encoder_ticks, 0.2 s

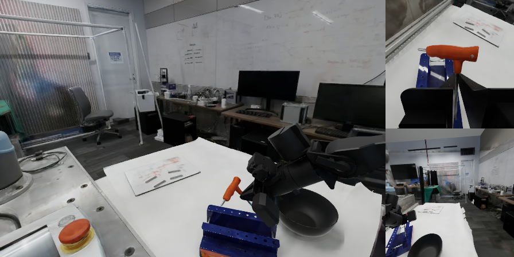R joints 19 112 77 -8 -5 -14, 497 188 147, 67 33 -67, 53 -84 12, 3. Camera 234 530 490, 78 -53 -34, -57 -82 -2
2265,3318,2929,1960,1987,1887,3

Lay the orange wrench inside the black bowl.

2269,3322,2952,1951,1990,1892,0
